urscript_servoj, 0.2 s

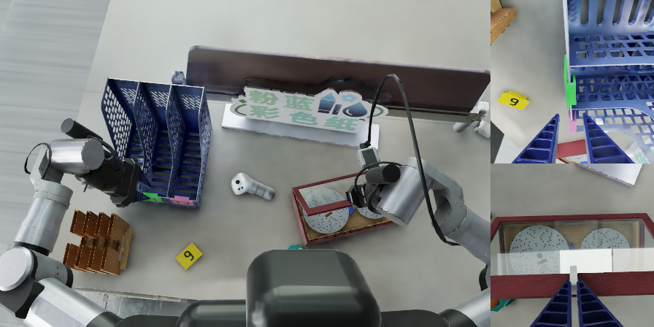R joints -37 -69 28 -127 -64 89 -46, 354 -250 187, 30 6 -95, 21 -98 0, 8. L joints -42 66 -33 -74 95 83 -1, 385 310 133, -4 -34 -94, 99 -14 0, 28. Camera 71 49 1255, 33 0 -94, -2 -100 0
servoj([-0.6493, -1.1966, 0.4823, -2.2101, -1.1206, 1.5500, -0.8046]) # right
rq_move(235) # right
servoj([-0.7344, 1.1563, -0.5711, -1.2995, 1.6654, 1.4506, -0.0253]) # left
rq_move(185) # left

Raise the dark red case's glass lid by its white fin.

servoj([-0.6616, -1.1935, 0.4764, -2.2047, -1.1209, 1.5510, -0.8052]) # right
rq_move(251) # right
rq_move(184) # left
